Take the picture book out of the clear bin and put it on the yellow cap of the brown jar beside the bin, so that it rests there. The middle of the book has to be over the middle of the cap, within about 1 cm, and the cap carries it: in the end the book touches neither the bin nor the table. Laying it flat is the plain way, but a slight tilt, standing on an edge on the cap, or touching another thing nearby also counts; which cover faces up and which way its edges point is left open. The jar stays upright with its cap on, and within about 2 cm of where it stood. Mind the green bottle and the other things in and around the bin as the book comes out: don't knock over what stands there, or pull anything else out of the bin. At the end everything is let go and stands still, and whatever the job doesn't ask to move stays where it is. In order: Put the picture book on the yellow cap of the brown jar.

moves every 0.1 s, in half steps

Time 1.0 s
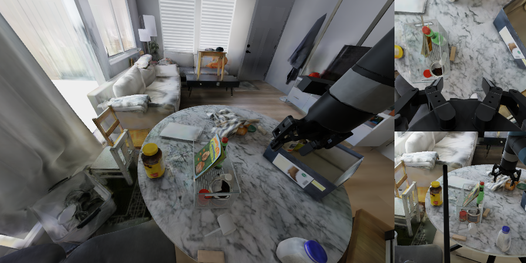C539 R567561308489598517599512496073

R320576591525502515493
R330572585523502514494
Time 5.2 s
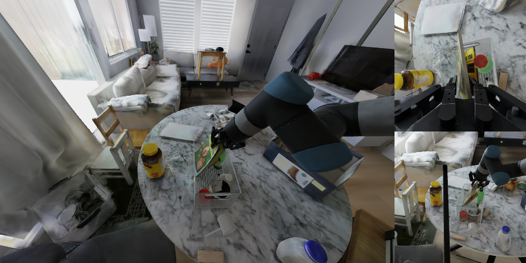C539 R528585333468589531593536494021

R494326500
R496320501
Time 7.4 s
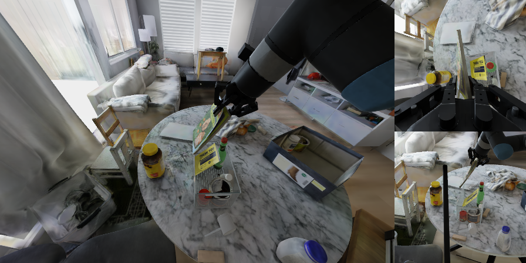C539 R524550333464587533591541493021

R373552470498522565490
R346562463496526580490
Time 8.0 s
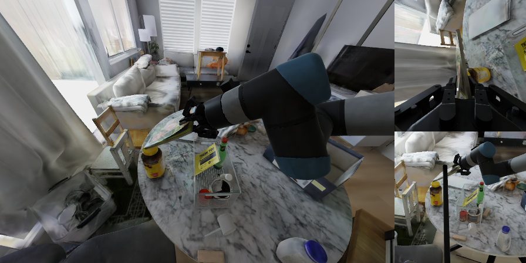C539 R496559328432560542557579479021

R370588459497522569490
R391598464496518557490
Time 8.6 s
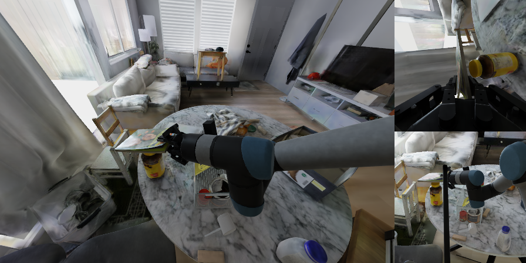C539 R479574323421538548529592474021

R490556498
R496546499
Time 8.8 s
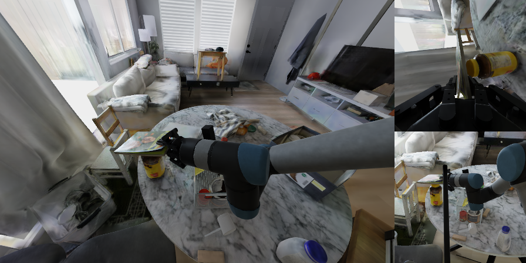C539 R479577323421537548528592474021

R498534500
R498526500
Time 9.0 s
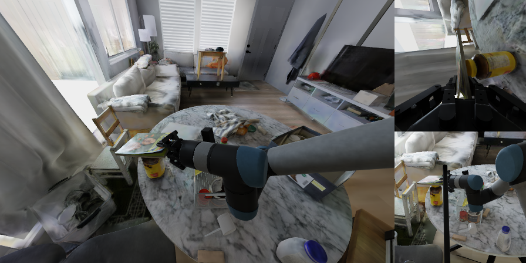C539 R478579322421537548528592474021

R500518500
R500514500
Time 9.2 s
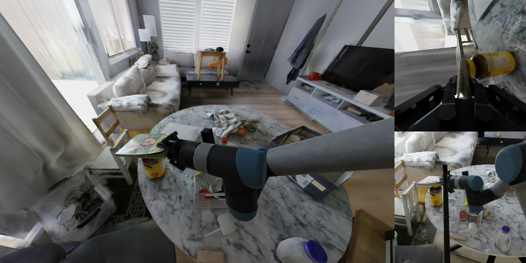C539 R478579322421537548528592474021

R500510500
R500510500
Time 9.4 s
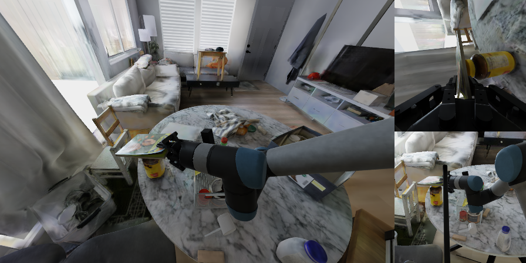C539 R478580322421537548528592474021

R500508500
R500506500
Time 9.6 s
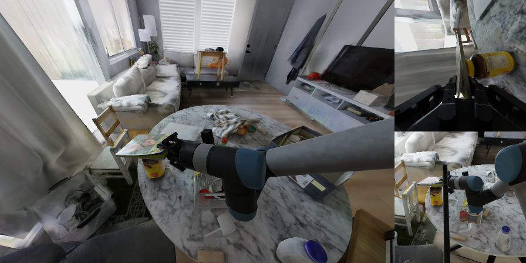C539 R478580322421538548528592474021

R500504500
hold
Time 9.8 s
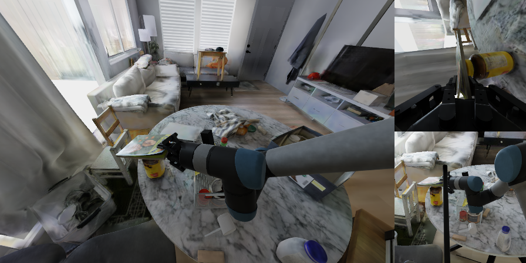C539 R478581322421538548528592474021

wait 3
R500502500
R500506500
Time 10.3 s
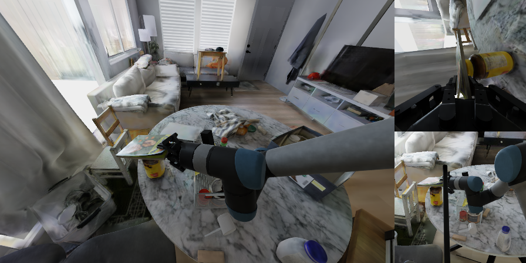C539 R478581322421538548528592474021

R500506500500500500514
R500506500500500500514
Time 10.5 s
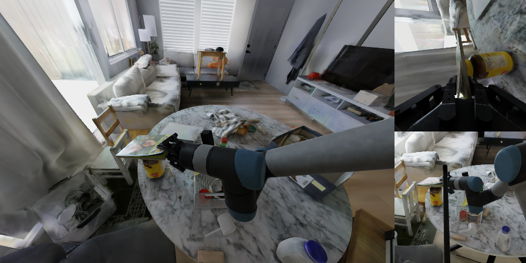C539 R478581322421538548528592474021

R500506500500500500531
R500508500500500500531
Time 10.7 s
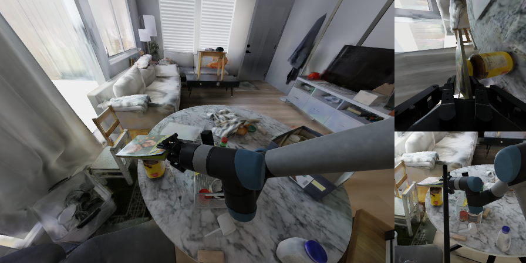C539 R478581322421538548528592474031

R500508500499500498540
R500508502499500498533
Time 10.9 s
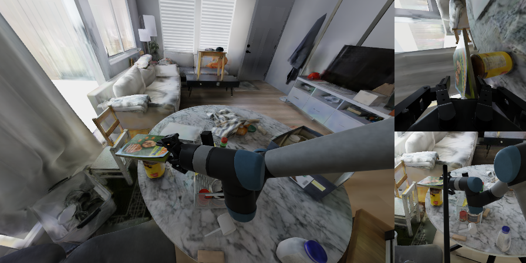C539 R478582322421538548528592474050

R500506502499500498537
R498506501499500498533
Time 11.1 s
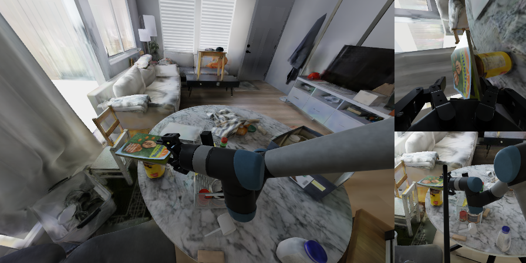C539 R478582323421539548529592473067

R510504492499500498520
R522502485500500500516
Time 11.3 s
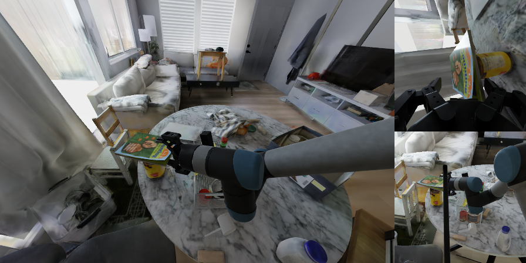C539 R478583322421539548529592473083

R544494472
R564486460
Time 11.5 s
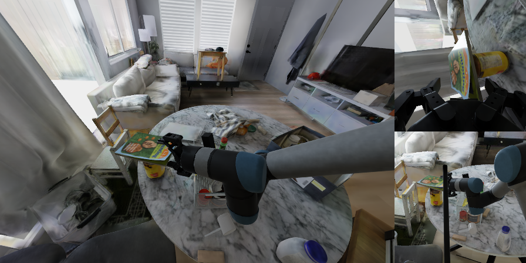C539 R480583321421539548529592473085

R575456455
R582428455
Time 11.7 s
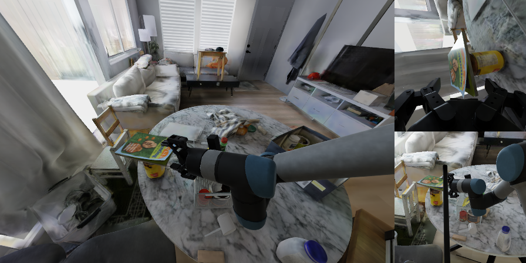C539 R484582318421539548529592473085

R572422460
R562424468
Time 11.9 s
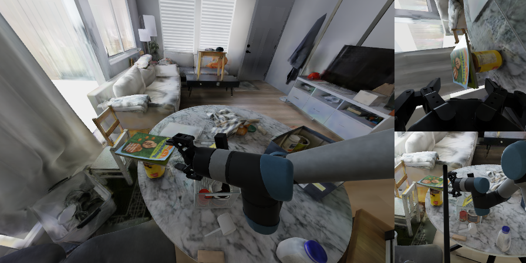C539 R489577315421539548529592473085

R542444480
R528462488
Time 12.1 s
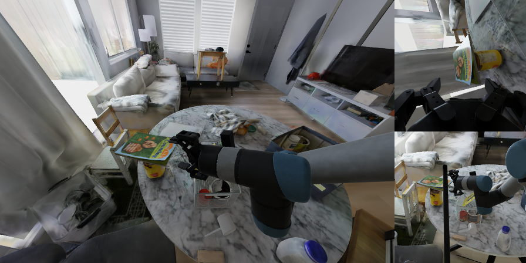C539 R491574314421539548529592473085

R518478494
R511486499
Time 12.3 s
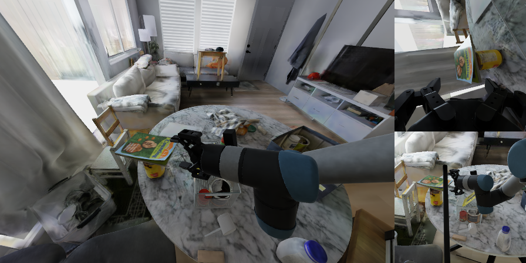C539 R492572313421539548529592473085

R508490500
R506494501
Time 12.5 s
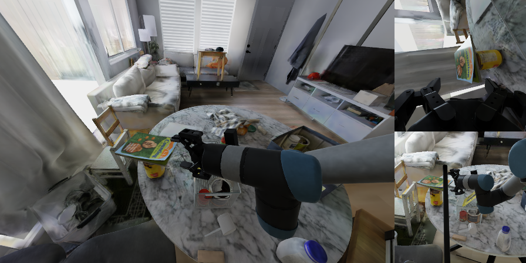C539 R493572313421539548529592473085

R503496503
hold
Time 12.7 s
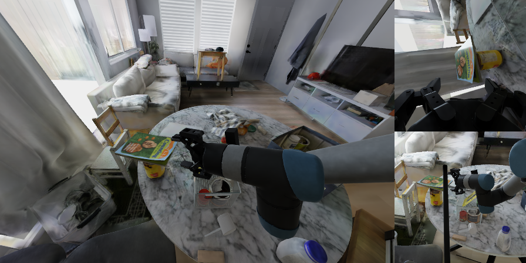C539 R493571313421539548529592473085

hold
hold
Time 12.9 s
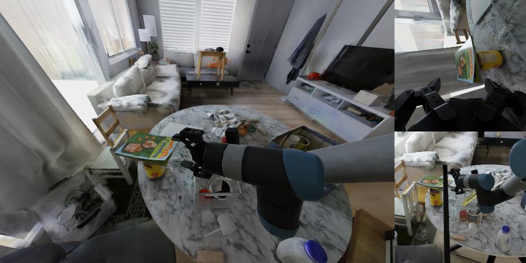C539 R493571313421539548529592473085

hold
hold
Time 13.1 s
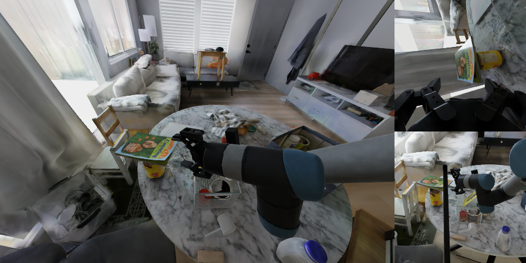C539 R493571313421539548529592473085

hold
hold
